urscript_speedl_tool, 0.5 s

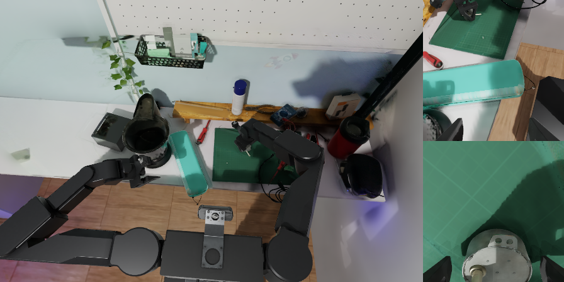R 180 1127 630, 2 100 -1, 76 0 64, 71. L -201 869 381, 71 63 30, 27 15 -95, 51. Camera 1149, 0 86 50, 100 0 0

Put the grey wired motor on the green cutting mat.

speedl(in_tool([-0.023, -0.003, -0.207, 0.00, -0.02, -0.02]), a=5) # right
rq_move(70) # right
speedl(in_tool([0.000, 0.000, 0.000, 0.00, 0.00, 0.00]), a=5) # left
rq_move(122) # left
